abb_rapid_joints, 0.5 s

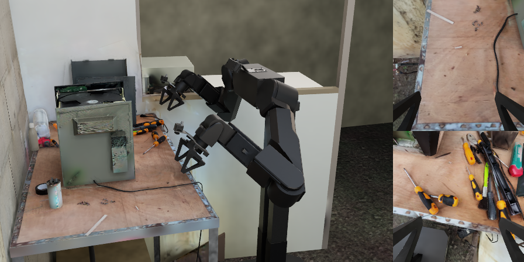R joints 12 46 -35 -136 -60 -8 88, 404 -371 146, 67 10 -73, 16 -99 0, 99. L joints 25 -52 -20 133 38 42 -89, 500 301 147, 67 -2 -74, -4 -100 -1, 99. Torso joints 20. Base. Camera 844 1684 783, -26 -90 -34, -96 28 0
T_ROB_R: MoveAbsJ [12.0,46.2,-34.5,-136.5,-59.8,-7.7,87.9], vmax, fine, tool0;
T_ROB_R: g_MoveTo 99.2;
T_ROB_L: MoveAbsJ [24.9,-52.4,-20.4,133.2,38.4,42.4,-89.3], vmax, fine, tool0;
T_ROB_L: g_MoveTo 99.2;
Set_torso [20.0];
Set_base [0.0,0.0,0.0];

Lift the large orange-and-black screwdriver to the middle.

T_ROB_R: MoveAbsJ [24.1,49.1,-41.7,-128.7,-65.2,1.9,80.7], vmax, fine, tool0;
T_ROB_R: g_MoveTo 79.5;
Set_base [0.2,0.0,0.0];
